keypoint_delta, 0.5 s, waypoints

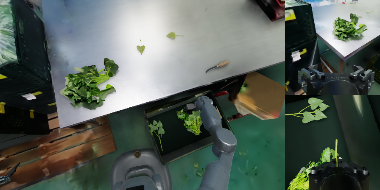R 394 1238 212, -18 98 -1, -11 -1 99, 4. L -610 738 -103, 26 61 75, 94 3 -34, 101. Camera 899, 2 96 28, 100 -2 0

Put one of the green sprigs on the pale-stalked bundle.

R502501498500501505501501496
